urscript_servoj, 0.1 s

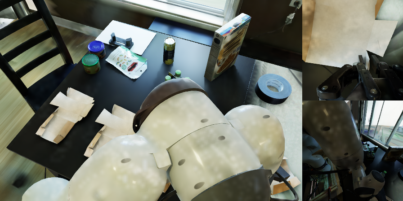R joints -52 37 -3 -125 -31 160 -155, 295 -444 30, -16 -13 -98, -73 -65 21, 23. Camera 0 -175 955, 56 14 -81, 24 -97 0
servoj([-0.9011, 0.6409, -0.0602, -2.1878, -0.5461, 2.7976, -2.7100])
rq_move(189)

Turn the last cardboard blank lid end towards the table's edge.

servoj([-0.9160, 0.6387, -0.0458, -2.1816, -0.6011, 2.7845, -2.6564])
rq_move(255)
